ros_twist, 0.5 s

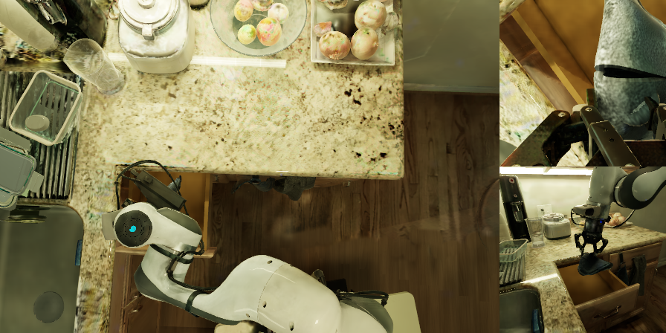R 534 425 64, 8 20 -98, -70 -68 -20, 42. Camera 511 139 1044, 11 -3 -99, -16 -99 1

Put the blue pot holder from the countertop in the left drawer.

twist: {linear: {x: 0.022, y: -0.004, z: -0.118}, angular: {x: 0.00, y: 0.00, z: 0.00}}
gripper: {position: 0.003}
